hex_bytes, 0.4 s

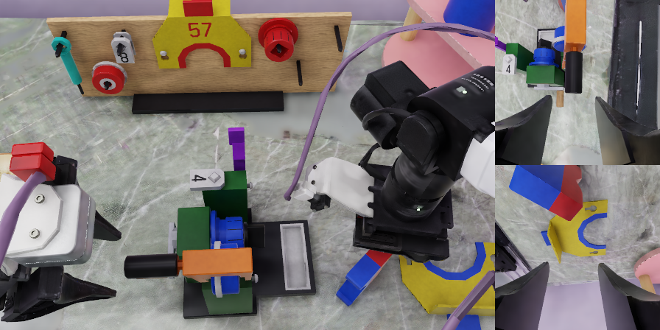R 204 553 226, 0 100 1, 16 -1 99, 54. L -128 396 138, 82 57 9, 4 9 -99, 49. Camera 706, -1 86 51, 100 1 0

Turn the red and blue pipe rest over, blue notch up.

8327EB80076F7B449961080080080080080080072E
